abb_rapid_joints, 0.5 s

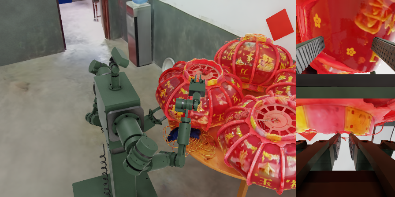R joints 146 -112 55 83 29 -50 -2, 607 120 431, 50 86 -5, -86 50 -1, 17. L joints -55 -118 89 -83 -148 73 87, 435 220 137, 85 -7 53, -52 7 85, 85. Torso joints 92. Base. Head 0 34. Camera -192 -1197 1298, 27 78 -56, 94 -33 0
T_ROB_R: MoveAbsJ [145.9,-112.3,54.7,83.3,29.2,-50.3,-2.5], vmax, fine, tool0;
T_ROB_R: g_MoveTo 17.0;
T_ROB_L: MoveAbsJ [-55.1,-118.1,89.4,-83.5,-148.3,72.7,87.1], vmax, fine, tool0;
T_ROB_L: g_MoveTo 85.2;
Set_torso [91.7];
Set_base [0.0,0.0,0.0];
Set_head [0.0,33.7];

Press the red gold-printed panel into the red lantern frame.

T_ROB_R: MoveAbsJ [147.0,-113.3,54.5,81.0,29.4,-49.6,-2.4], vmax, fine, tool0;
T_ROB_R: g_MoveTo 20.0;
T_ROB_L: MoveAbsJ [-57.3,-118.4,87.8,-80.6,-149.2,75.2,88.5], vmax, fine, tool0;
T_ROB_L: g_MoveTo 84.8;
Set_base [0.0,0.0,-0.4];
